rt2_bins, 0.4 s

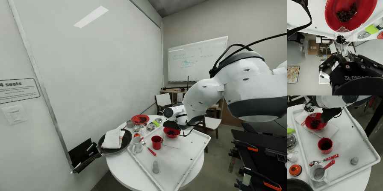R 613 -265 189, 10 -82 -56, 99 10 3, 24. Camera 391 557 658, 55 -79 -26, -83 -55 -7

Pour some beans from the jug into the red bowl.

0 129 126 128 131 129 128 255
